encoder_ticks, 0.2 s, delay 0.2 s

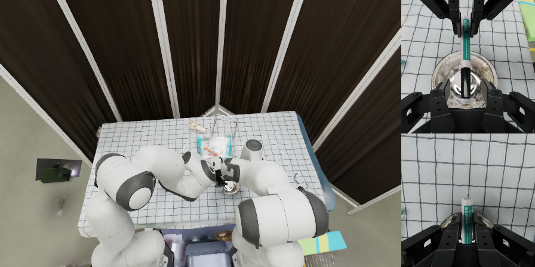R joints -26 -11 28 -161 11 150 34, 372 -247 111, 0 0 -100, -100 -6 0, 14. L joints 12 19 -58 -141 -70 171 68, 366 -142 107, 3 -58 -81, -100 -6 1, 45. Camera -112 -28 1234, 57 0 -82, -2 -100 -2
1753,1920,2371,220,2175,3754,2433,14,2184,2264,1385,444,1252,3993,2823,45

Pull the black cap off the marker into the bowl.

1753,1920,2371,220,2175,3754,2433,0,2164,2275,1402,451,1273,4003,2806,5
